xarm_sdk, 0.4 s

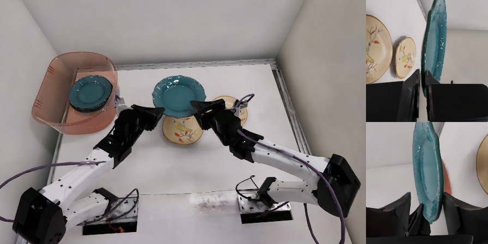R 310 -45 253, 91 32 -26, -21 -17 -96, 46. L 315 90 239, 87 -38 -33, 24 -27 93, 6. Camera -133 32 940, 49 -3 -87, -6 -100 0
right.set_servo_cartesian([310.5, -45.3, 253.3, -105.0, -5.2, -69.6])
right.set_gripper_position(448)
left.set_servo_cartesian([314.7, 90.2, 239.5, 109.4, -8.1, 63.6])
left.set_gripper_position(54)

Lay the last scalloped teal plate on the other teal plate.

right.set_servo_cartesian([308.3, -44.4, 245.5, -106.9, -6.3, -68.9])
right.set_gripper_position(487)
left.set_servo_cartesian([316.0, 89.4, 251.6, 107.4, -8.1, 63.9])
left.set_gripper_position(0)
